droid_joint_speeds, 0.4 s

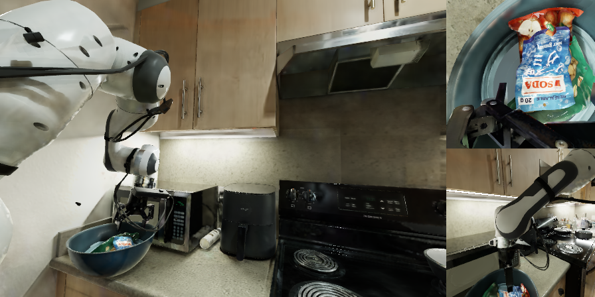R joints -2 28 32 -108 -9 126 -34, 521 302 138, -16 6 -98, -92 36 17, 89. Camera -25 -299 424, 93 37 7, 37 -93 3

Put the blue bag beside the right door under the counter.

[0.07, 0.14, -0.08, -0.07, -0.07, 0.22, 0.07, 0.00]
